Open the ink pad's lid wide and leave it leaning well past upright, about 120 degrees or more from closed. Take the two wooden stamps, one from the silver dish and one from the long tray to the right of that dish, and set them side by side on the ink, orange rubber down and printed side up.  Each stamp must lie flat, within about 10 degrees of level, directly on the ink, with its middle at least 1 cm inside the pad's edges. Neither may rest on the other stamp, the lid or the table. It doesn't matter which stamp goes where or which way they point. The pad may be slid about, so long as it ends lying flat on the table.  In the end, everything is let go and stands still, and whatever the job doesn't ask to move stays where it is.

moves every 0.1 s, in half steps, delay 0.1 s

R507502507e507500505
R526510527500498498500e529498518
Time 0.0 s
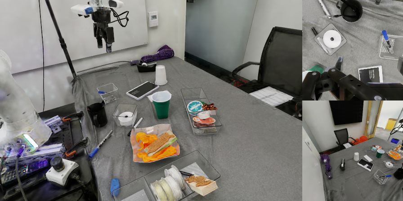C534 R443562441487599491439499579084e356468381

R554522557501496494500e560498540
R588538597501492490500e598500565
R615560634503490490500e634510593
R631584664502488488500e661524615
R636610683503488490500e675544631
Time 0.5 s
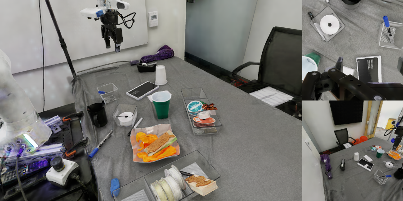C534 R452567453491599493435500576084e365468388

R632630694503490490500e678566639
R598600644503494494500e633556605
R588604641505494493500e621570601
R579602637507494493500e607576592
R574604639509494491500e597582590
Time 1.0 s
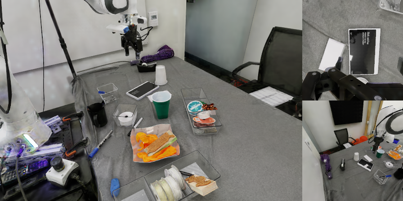C534 R469588481496600496430500572084e390476407

R560598627507496491500e584582581
R546578597505498493500e563566562
R535544562503500495500e540544539
R527514535
R523494519501502494500
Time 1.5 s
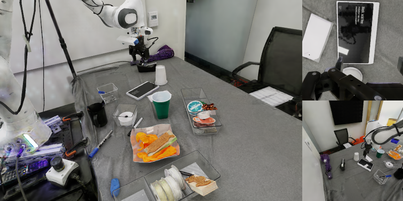C534 R475604498497600499428499569084e402487418

R518486512501502494500
R513488508
R511490507
R509494505
R505496503
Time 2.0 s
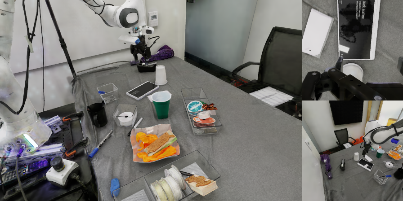C534 R477603499499600500428499569084e403488419

hold
hold
hold
hold
hold
R519522491500500500460
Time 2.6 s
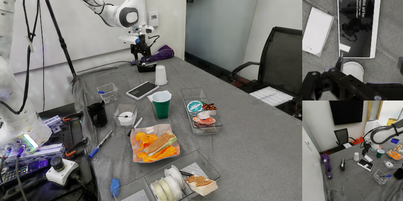C534 R478603500500600500428500570084e403488419

R538542485500500500460
R556562478500500500460
R567574475500498502460
R573578476500496502460
R576578478502494502460
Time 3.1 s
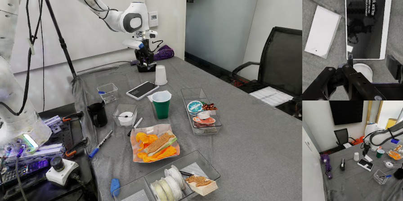C534 R484610496501600499430501571050e407492421

R576576480502494502460
R574574482502494502463
R565572485502494502472
R557572488502494502481
R542570494502496502490
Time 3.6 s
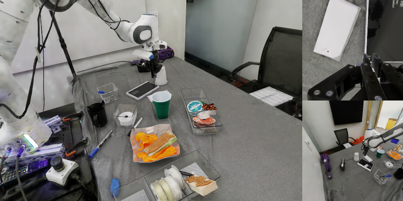C534 R495624491500600499430501571005e415502423

R528568498
R518566502
R512564502
R512558502
R512554500
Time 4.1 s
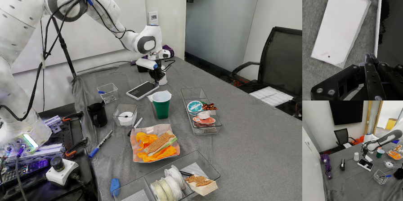C534 R498636491500600499430501571000e420510425

R512542500
R510532501
R510524501
R510518501
R510518499
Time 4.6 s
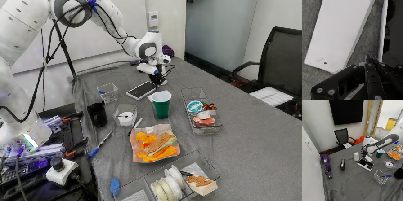C534 R499643491500600499430500571000e422514426

R508518499
R508514499
R508510499
R508506499
R508504499
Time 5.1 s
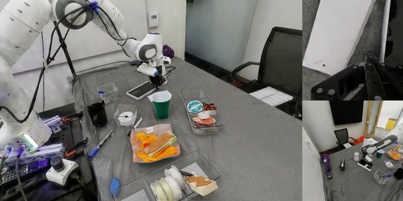C534 R499645491500600499430500571000e422516427

R499504496
R489504493
R479504493
R471502492
R460500489
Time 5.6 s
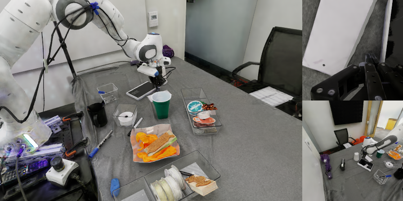C534 R499646491500600500429500570000e422516427

R450494487
R437492482
R422492478
R412492480
R407492482
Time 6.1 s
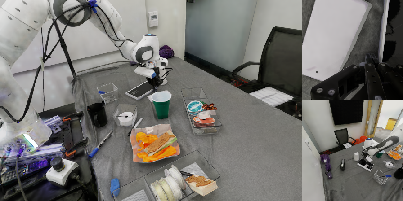C534 R494647491501600501428500569000e421513427

R406492493
R407492501
R413492512
R418492519
R422492523
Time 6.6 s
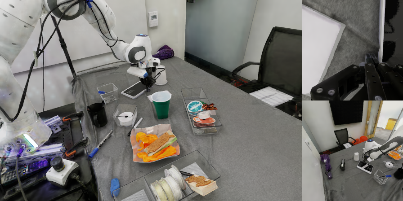C534 R484647492501600500427500568000e417508427

R427492524
R443492514
R460492501
R480474487
R496454474
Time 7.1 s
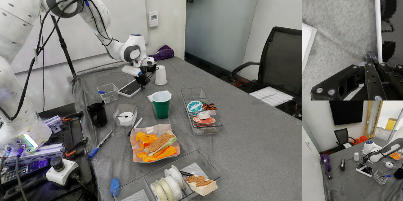C534 R475647498500600500427500568000e414506430

R494440473507504509540
R490432471515506518540
R474432473524506529540
R462436475531506538540
R455438478536506542540
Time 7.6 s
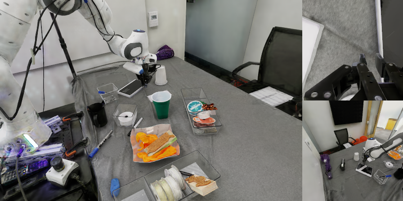C534 R477639497495599509430490570023e416503424

R451440482536504543540
R450442487538504543540
R448440491538502543540
R449440495540502543531
R451440497540502543523
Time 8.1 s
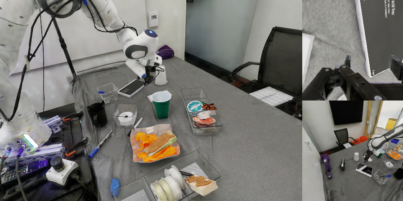C534 R475632495476592530438461568061e422501410

R456448500537502537514
R460458503533502534505
R465470507523500523500
R469478508516498516500
R471482512510498511500
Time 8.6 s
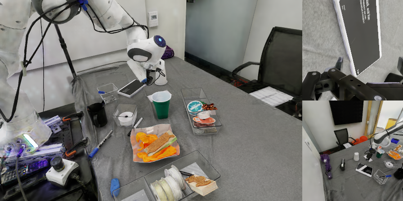C534 R471625494460578548450437560084e426501399

R473482512507496509500
R477482509507498507500
R479482507505498507500
R484486502505498505500
R490490497
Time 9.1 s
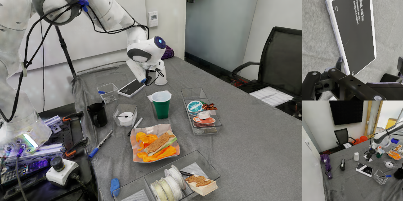C534 R469624495458575550451434558084e426502399

R493492495
R495496495
R497498496
R498498498
R498498498
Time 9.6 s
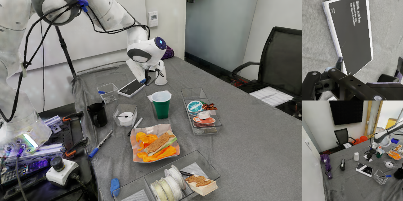C534 R468623495456574551452433556084e426502398

hold
hold
hold
hold
hold
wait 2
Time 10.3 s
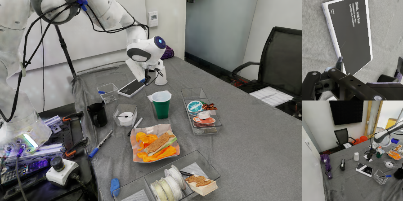C534 R467623495456574551452433556084e426501398

hold
R498514500500494500500
R494526501500486500500
R492540499500480500500
R490552501498474500500
R493558505498472500500
R497562510500470500500
R500562512500470502500
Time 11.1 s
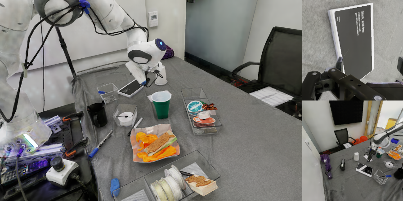C534 R464627493451575545445433551084e427504399

R502562512500472502500
R504556512500478502500
R506550513500484500500
R506542513500490500500
R506538511500492500500
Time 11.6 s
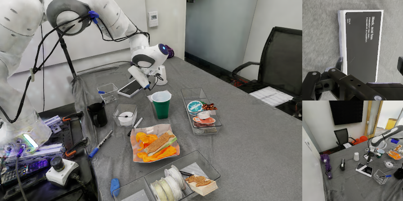C534 R462634494446574539440433544084e431510402

R505536509500494500500
R505536509
R505538509
R506540511
R508536511
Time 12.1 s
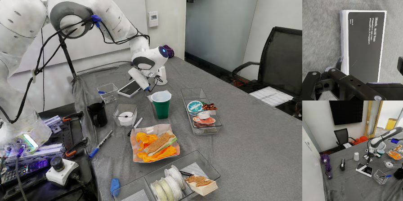C534 R461637495444573539440432543084e432513403

R512532511
R514528510
R515524508
R512522511
R510522511
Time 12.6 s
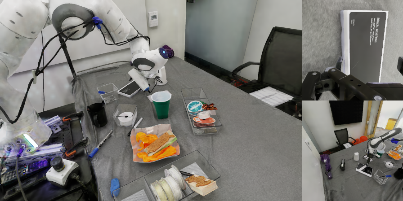C534 R460638495444573539440432542084e432514404

R504520514
R502518514
R502516512
R502516512
R502516512
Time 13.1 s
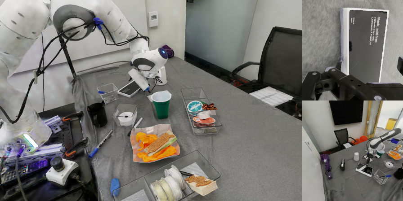C534 R459639497443573538440432542084e432514405

R502516514
R500516514
R500516514
R500514514
R500514512
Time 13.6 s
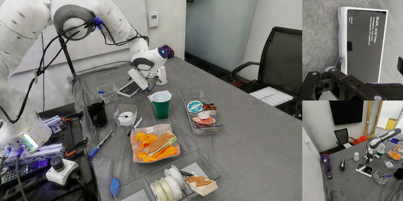C534 R459639497443573537439432541084e432515405

R500512514
R498510514
R498510514
R496508515
R496508515
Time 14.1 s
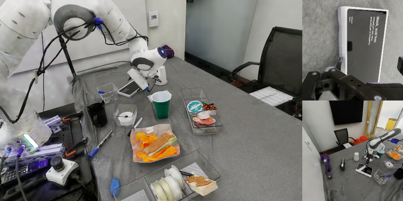C534 R458639498443573537439432541084e432515405

R496506515
R494506515
R494504515
R492504515
R492502515
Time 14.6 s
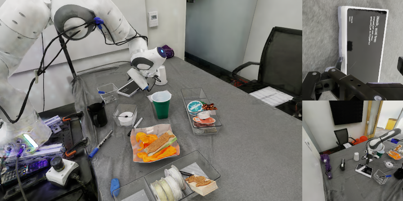C534 R457639499443574537439432541084e432514406

R492502515
R492500513
R492500513
R492498513
R491496511
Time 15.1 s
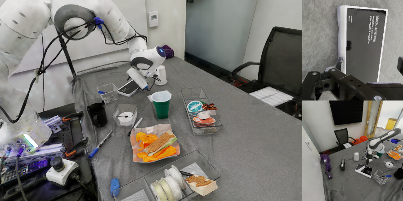C534 R457639500443573537438432540084e432514406

R491494511
R491496509
R493496509498504498500
R495498507498504498500
R495498505496504499500
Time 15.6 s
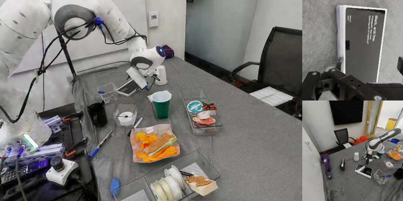C534 R456638501443573537438432540084e432514406

R497498505496506499500
R497498505496506499500
R497498505
R496498503
hold
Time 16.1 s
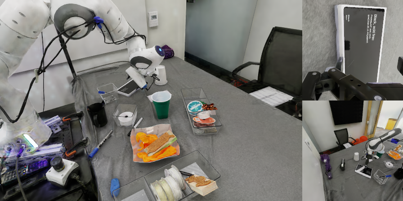C534 R456638501444574537439433542084e431514407

hold
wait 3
R509502495
R517502490502498500500
R518504485
R518506485502496500500
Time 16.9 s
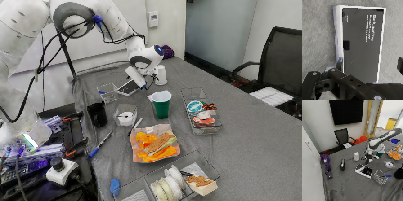C534 R456638501445574537439433543084e431513407

R514512488
R511518492
R509522495502494500500
R506524497502494500500
R506524499502494500500
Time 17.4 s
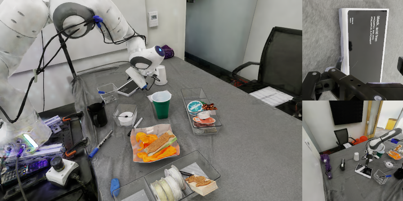C534 R457639500445575537439434544084e431513406

R504522501504494499500
R503518506504494499500
R503514508504494499500
R501512508504494499500
R501512510504494499500
R499512510504494499500
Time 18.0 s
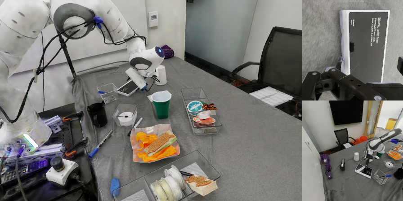C534 R456639500444575537440433544084e431514406

R500512512504494499500
R498512512504494499500
R498512512
R500510512
R500510512
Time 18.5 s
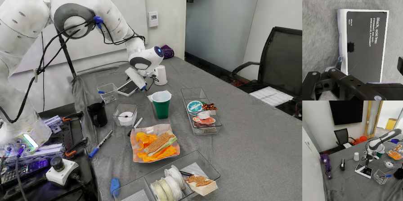C534 R455639500444575536439433543084e431514407

R500510512
R498508512
R498508512
R496506515
R496506515
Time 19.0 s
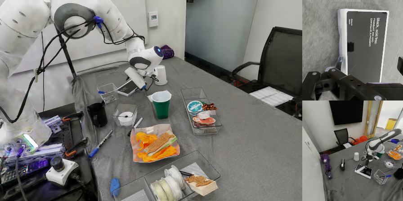C534 R454639501444574536439433543084e431514407

R496504513
R496504513
R496504513
R494504513
R493502511
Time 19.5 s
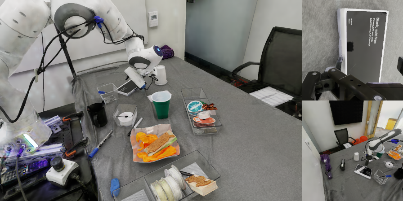C534 R454639502444574536439433542084e431514408

R493502511
R493500511
R493500511
R493498511
R493496511
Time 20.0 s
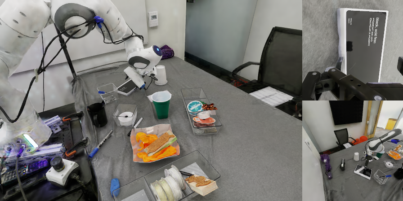C534 R453639503444574536438433542084e431514408

R493492509
R495494509
R497494506
R499496504
R499496504
